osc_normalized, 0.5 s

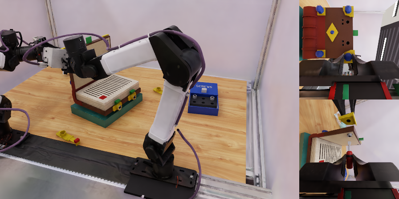R 206 43 260, 74 63 -21, 34 -8 94, 21. L 251 179 255, 57 -82 1, -1 1 100, 27. Camera -556 -440 623, 81 26 -52, 30 -95 0

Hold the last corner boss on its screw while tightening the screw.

[-0.007, 0.003, -0.016, -0.008, -0.006, 0.005, 1.00, 0.003, -0.002, 0.003, 0.010, -0.004, 0.000, 1.00]
